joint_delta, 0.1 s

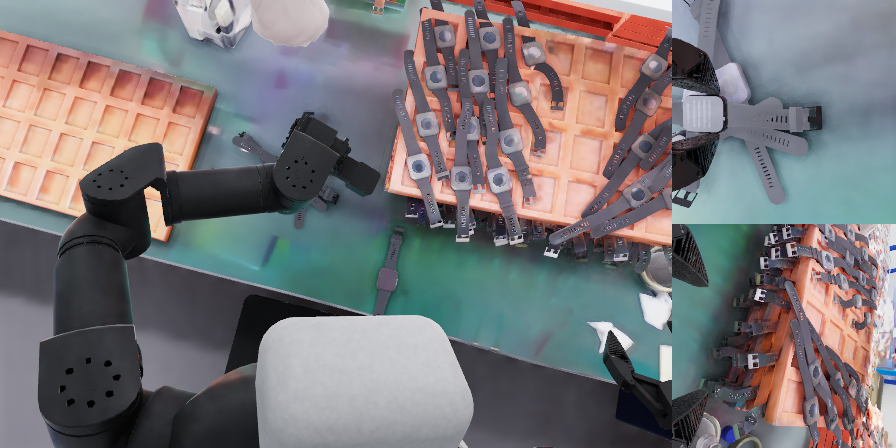R joints 32 -8 -59 -140 -1 43 77, 270 -443 235, 75 31 -59, 38 -92 1, 92. L joints -56 32 -87 -95 -38 55 -87, 429 179 37, 0 22 -98, -97 23 6, 38. Camera 156 24 1122, 17 4 -98, 24 -97 0

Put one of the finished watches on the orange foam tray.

L497502500495498502494462
